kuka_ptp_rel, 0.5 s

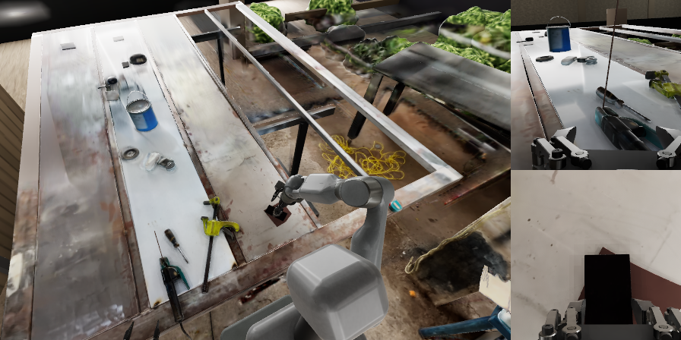R joints 80 69 -144 98 130 -28 -16, 533 -232 45, 23 13 -96, 56 -83 2, 51. L joints 92 -69 -103 -118 -24 30 78, 293 447 143, 89 -38 -24, -40 -92 0, 89. Camera -13 156 1178, 58 -28 -77, -44 -90 0

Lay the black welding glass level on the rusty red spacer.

R: PTP_REL {A1 -0.47, A2 -1.28, A3 -1.03, A4 -1.13, A5 1.44, A6 -0.85, A7 0.57}
R: GRIP(10.6)
